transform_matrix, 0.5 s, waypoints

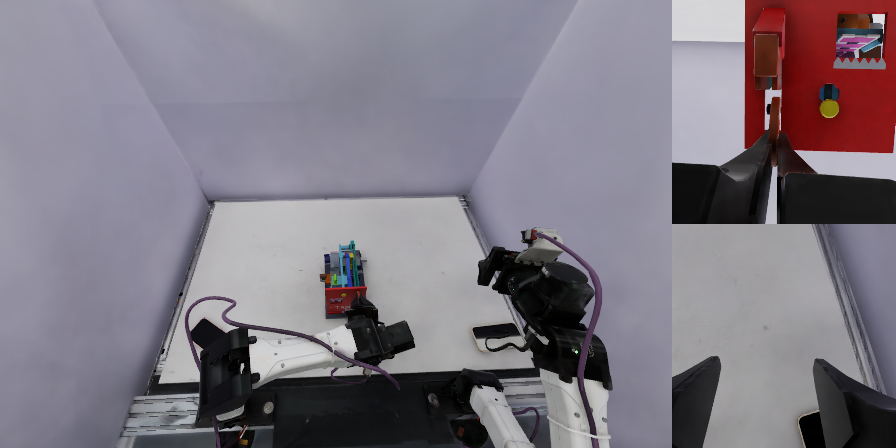R 239 -356 322, 91 -19 -37, -21 -98 0, 68. L 226 -31 179, 71 1 -70, 1 100 3, 5. Camera -55 41 878, 62 -2 -79, -4 -100 0
right matrix: 0.364 -0.206 0.908 0.239 -0.072 -0.979 -0.193 -0.356 0.929 0.005 -0.371 0.322; gripper: 0.068
left matrix: -0.705 0.010 0.710 0.226 0.027 1.000 0.013 -0.031 -0.709 0.028 -0.705 0.179; gripper: 0.005

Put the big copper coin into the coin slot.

right matrix: 0.362 -0.206 0.909 0.240 -0.072 -0.979 -0.193 -0.356 0.930 0.005 -0.369 0.323
left matrix: -0.708 -0.005 0.707 0.227 0.000 1.000 0.007 -0.034 -0.707 0.005 -0.708 0.176; gripper: 0.000
